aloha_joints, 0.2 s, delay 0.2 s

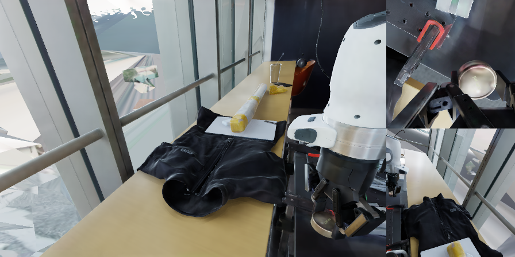R joints 35 3 4 -164 -1 169 5, 276 222 72, -1 1 -100, -56 83 1, 48. Camera 357 552 408, 47 -78 -42, -87 -48 -9
[0.604, 0.059, 0.065, -2.863, -0.014, 2.942, 0.083, 0.55]

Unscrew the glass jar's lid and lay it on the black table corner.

[0.725, 0.077, -0.006, -2.860, -0.060, 2.962, 0.041, 0.09]
